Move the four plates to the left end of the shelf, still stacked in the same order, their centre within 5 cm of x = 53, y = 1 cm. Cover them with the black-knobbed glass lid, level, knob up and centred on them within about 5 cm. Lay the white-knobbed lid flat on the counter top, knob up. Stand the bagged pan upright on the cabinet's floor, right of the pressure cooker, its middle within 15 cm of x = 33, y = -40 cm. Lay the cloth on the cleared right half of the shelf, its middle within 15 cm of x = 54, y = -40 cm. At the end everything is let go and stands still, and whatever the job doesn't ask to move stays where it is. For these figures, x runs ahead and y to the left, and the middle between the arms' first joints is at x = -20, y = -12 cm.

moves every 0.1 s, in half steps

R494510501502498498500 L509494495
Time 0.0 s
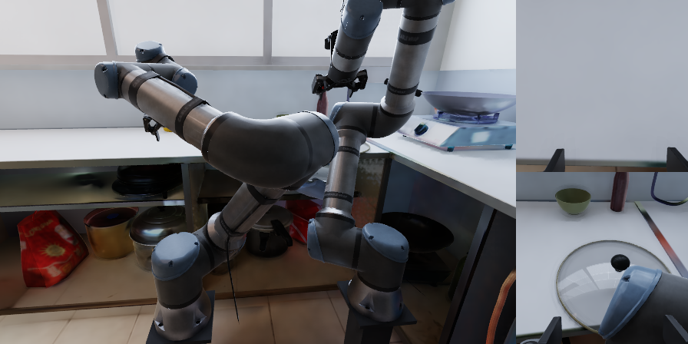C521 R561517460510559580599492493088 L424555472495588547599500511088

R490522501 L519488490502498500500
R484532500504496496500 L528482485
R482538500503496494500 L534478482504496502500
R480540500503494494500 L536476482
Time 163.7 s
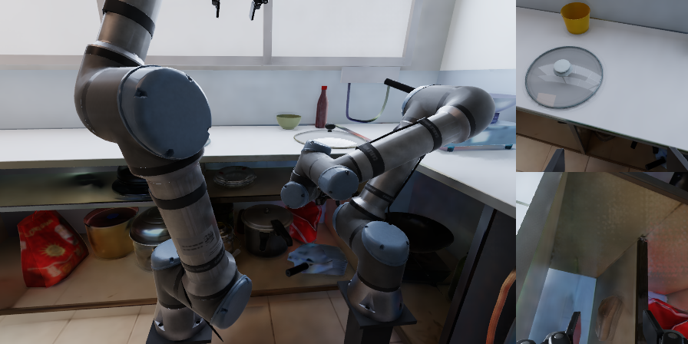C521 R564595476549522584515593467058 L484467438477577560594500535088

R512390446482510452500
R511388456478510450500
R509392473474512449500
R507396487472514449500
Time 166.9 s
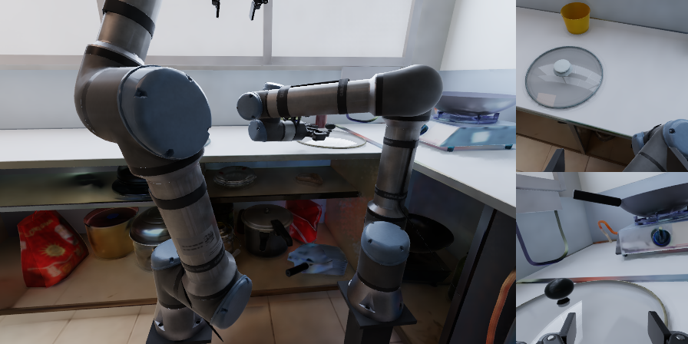C521 R566551505585511552550520416066 L484467438477577560594500535088

R499492544491504493509
R499494546491504493509
R500494548491504493509
R500494548491506493500
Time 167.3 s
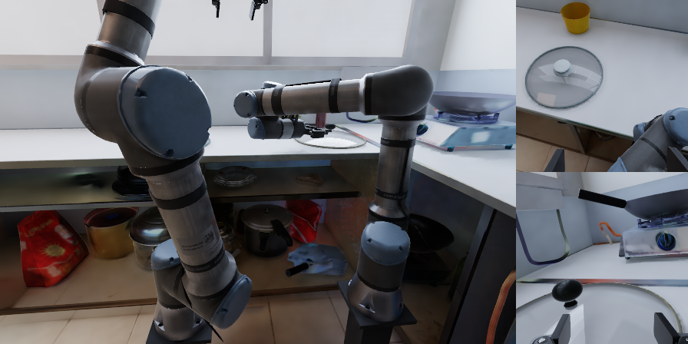C521 R566550510586510551549515414075 L484467438477577560594500535088

R500492550491506493500
R500492548491506493500
R500492548491504493500
R499494544491504495505
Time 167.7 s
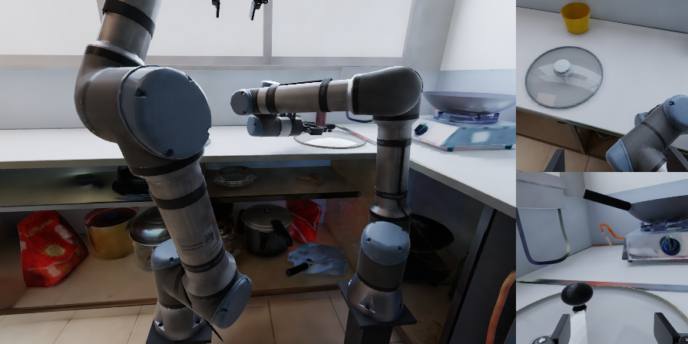C521 R566549516587509548547511412075 L484467438477577560594500535088

R499494542491504495505
R500496538493504495505
R500496534493504495505
R500496532493504495500
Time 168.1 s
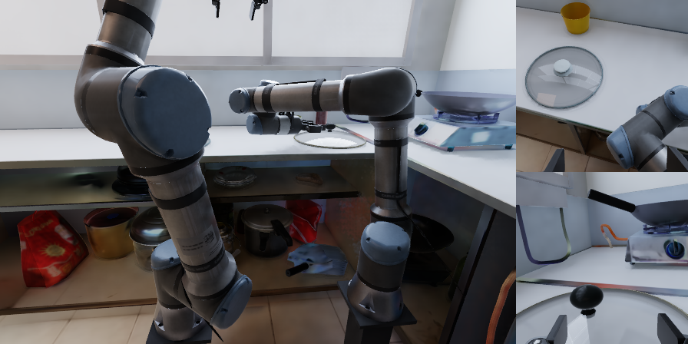C521 R566549520588509546546508411080 L484467438477577560594500535088

R499496528494502497500
R499496526494502497500
R499498524
R499498522
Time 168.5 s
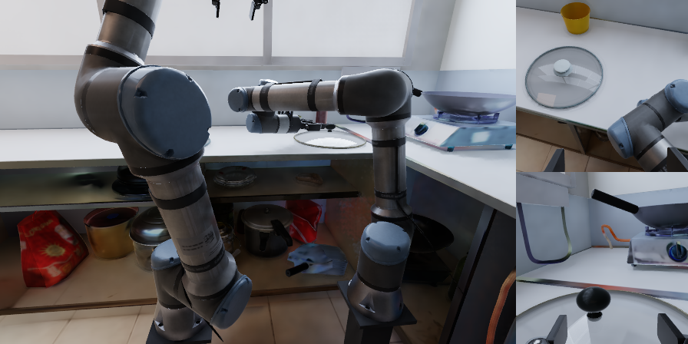C521 R566548523589509545545505411080 L484467438477577560594500535088

R498498520496502496500
R500498518
R500498516
R500498514
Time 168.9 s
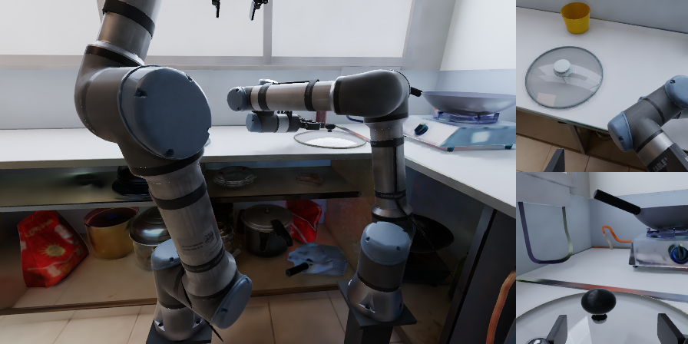C521 R566548526589509544544503410080 L484467438477577560594500535088

R499498512
R499500512498502498500
R499500510
R499500510
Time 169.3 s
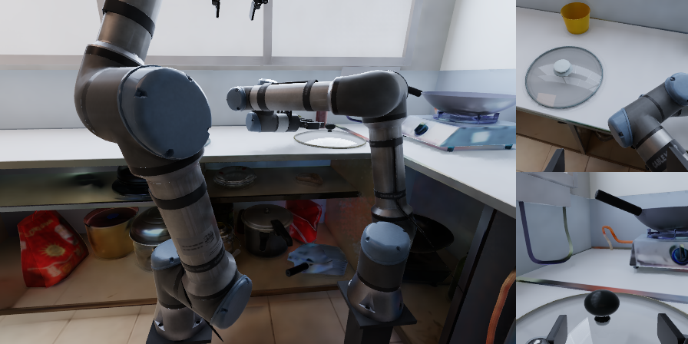C521 R566548527589509544544503410080 L484467438477577560594500535088

R499500510
R499500508498500498500
R499500508
R499500508
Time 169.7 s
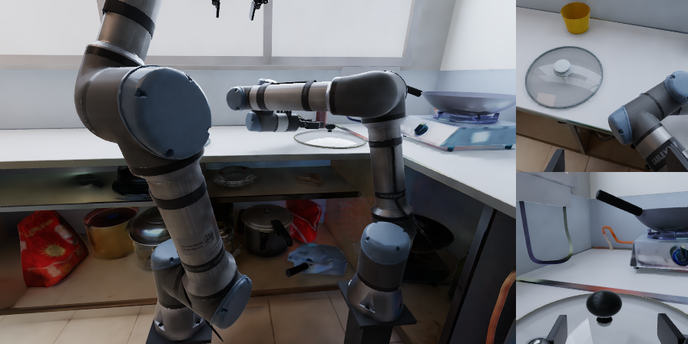C521 R566548528590509544544502410080 L484467438477577560594500535088

R499498510498502498500
R499498510
R499498510
R499500508498502498500
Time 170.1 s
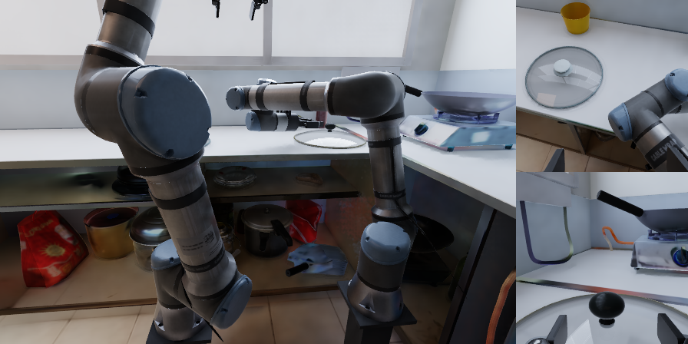C521 R566547529590509543543501410080 L484467438477577560594500535088

R499500506
R500500504
hold
hold
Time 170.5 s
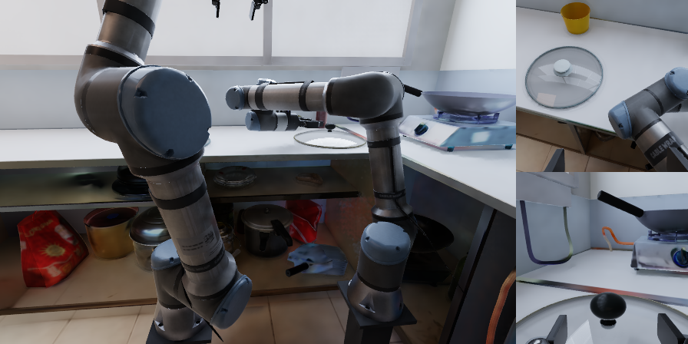C521 R566547530590508543543500410080 L484467438477577560594500535088

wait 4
R509504505
R519508510
R530512515
R536514518
R540512520
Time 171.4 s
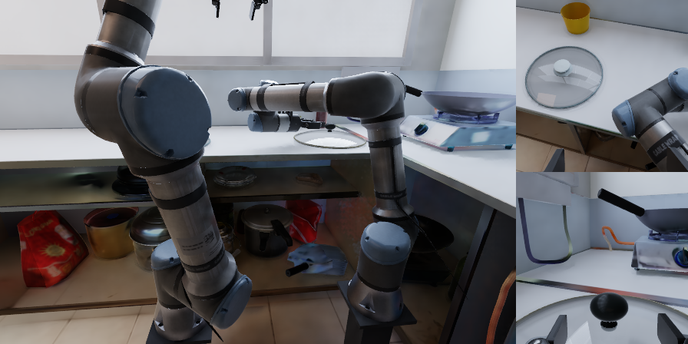C521 R569549531590508542542500409080 L484467438477577560594500535088

R542512519
R540512520
R540512520
R532510516
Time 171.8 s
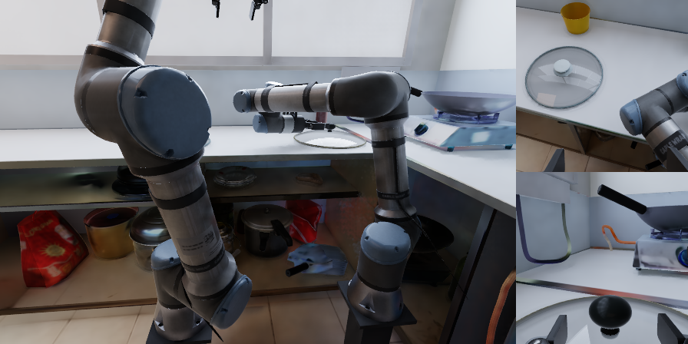C521 R574550534590508542542500409080 L484467438477577560594500535088

R530508515
R528506513
R527504511
R525504511
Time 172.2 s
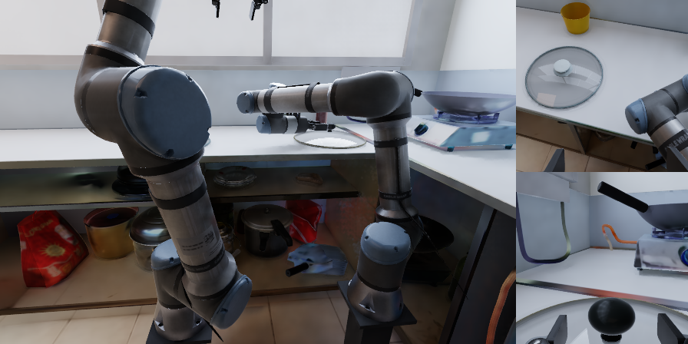C521 R578551535590508542542500409080 L484467438477577560594500535088

R525502509
R521502510
R521502508
R519502508
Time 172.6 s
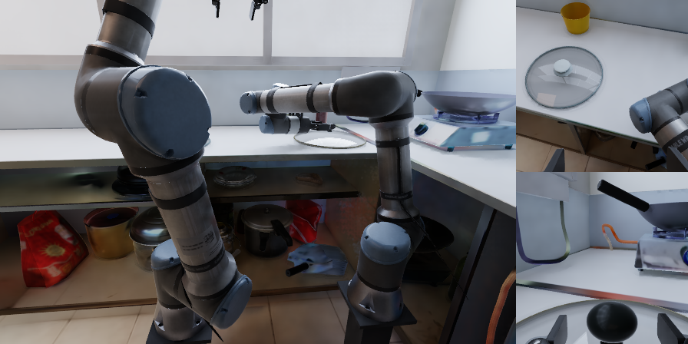C521 R580552537590508542542500409080 L484467438477577560594500535088

R517502508
R515502506
R513502507
R513500505
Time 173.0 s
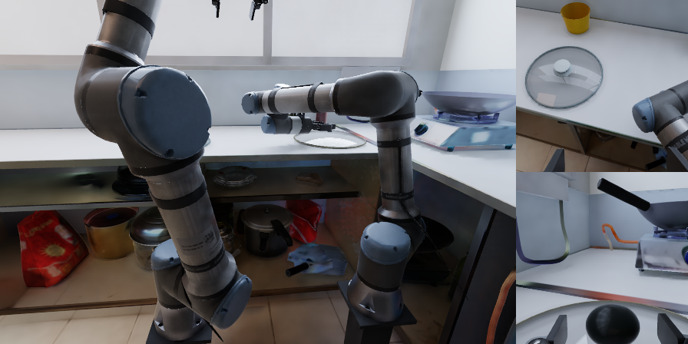C521 R582552537590508542542500409080 L484467438477577560594500535088

R511500505
R510500503
R508500503
R508500503
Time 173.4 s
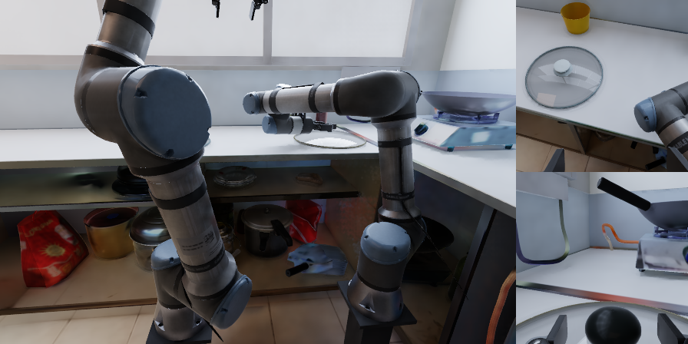C521 R583552538590508542542500409080 L484467438477577560594500535088

R508500503
R508500503
R508500503
R508500503
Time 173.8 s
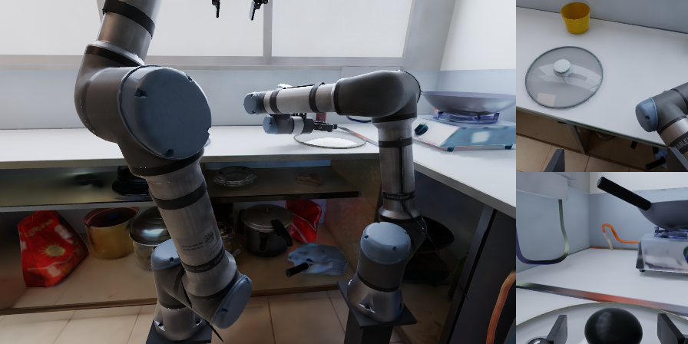C521 R584552538590508542542500409080 L484467438477577560594500535088

R508500503
R508500503
R508500503
R506500501
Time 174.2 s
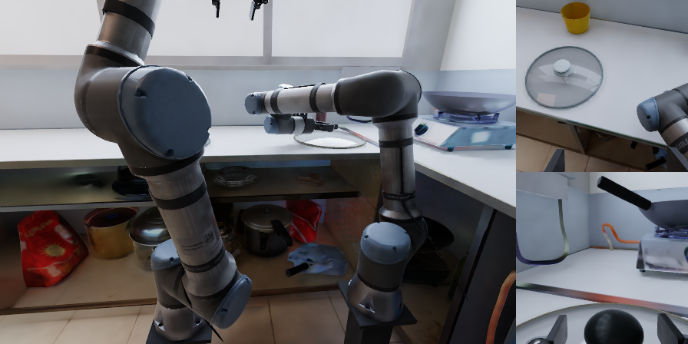C521 R585552539590508542542500409080 L484467438477577560594500535088

R504500502500498500460
R502500500500498500460
R502500500500498500460
hold
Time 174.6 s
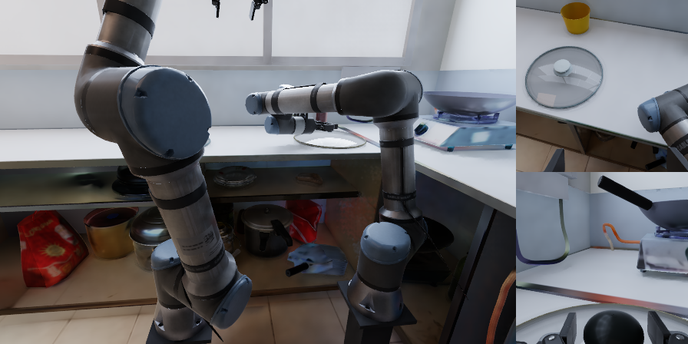C521 R585552539590508543543500410058 L484467438477577560594500535088

R500500500500500500460
R500500500500500500460
R500500500500500500460
R500500500500500500460
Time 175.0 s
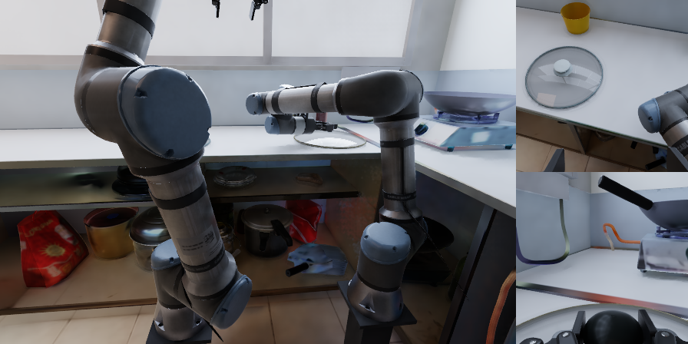C521 R585552539590508543543500410050 L484467438477577560594500535088

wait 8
R497484494
R492468487
R490452481
R487440477
R490450481
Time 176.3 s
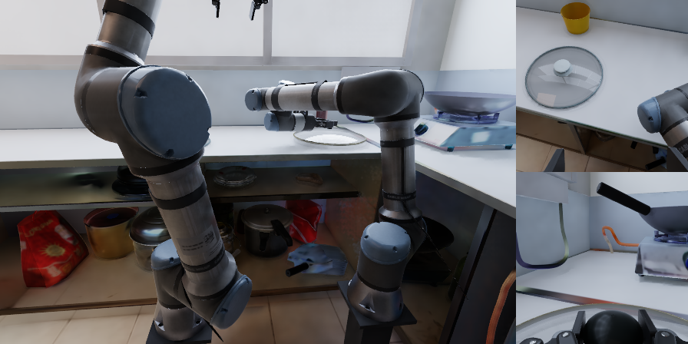C521 R585548537590508543543500410050 L484467438477577560594500535088

R492464487
R495478493
R498488496
R498492498
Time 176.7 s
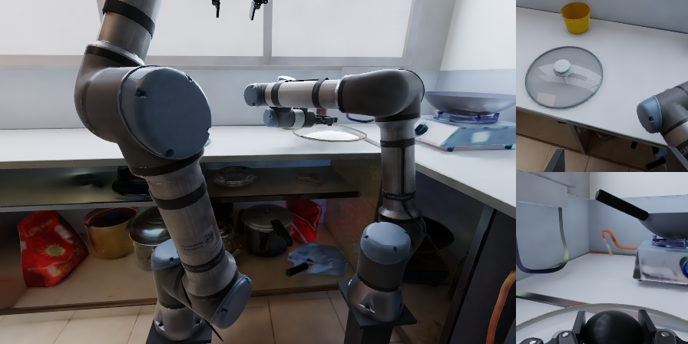C521 R584545536590508543543500410050 L484467438477577560594500535088

R500496498
hold
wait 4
R493500491500498502490
R488498481500496502490
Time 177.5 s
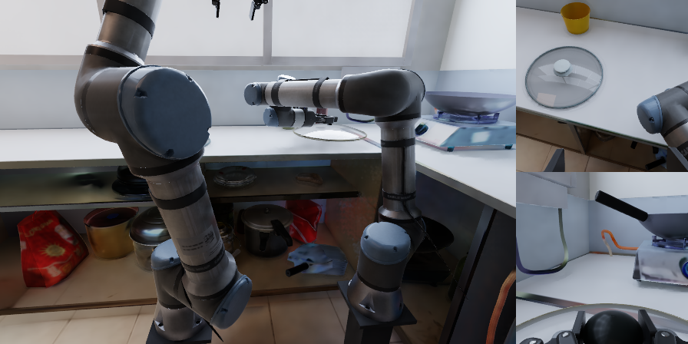C521 R584544535590508543543500410050 L484467438477577560594500535088

R481496472498492502490
R478494464498490502490
R476492463498490502490
R473492461498488502490
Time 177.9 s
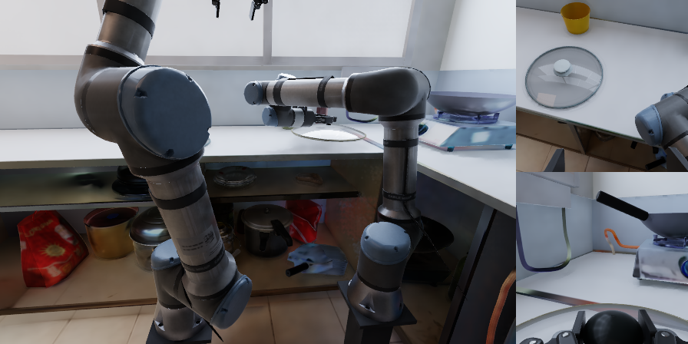C521 R581543532588509546547500412050 L484467438477577560594500535088

R473492459498488502490
R473492459498488502490
R480494468498492502490
R480494468498492502490
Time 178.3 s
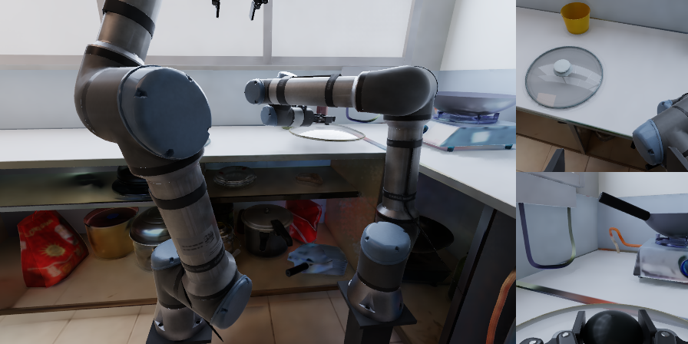C521 R578543527586511550551500414050 L484467438477577560594500535088

R478494468498492502490
R478492464498490502490
R475492461498490502490
R475492461498488502490
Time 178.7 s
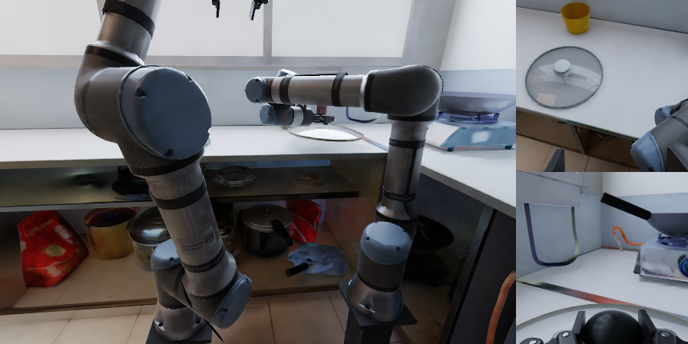C521 R576542523584512553554500416050 L484467438477577560594500535088

R473492459498488502490
R473492459498488502490
R473492459498488502490
R478494468498490502490
